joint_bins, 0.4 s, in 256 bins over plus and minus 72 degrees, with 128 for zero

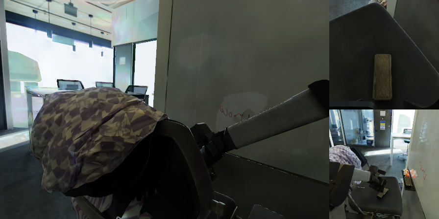R joints -7 95 58 -14 13 12, 389 -77 81, 58 -29 -76, -41 -91 4, 74. Camera 117 395 434, 67 -73 -15, -73 -68 7

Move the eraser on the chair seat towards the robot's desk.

128 128 128 128 128 128 255
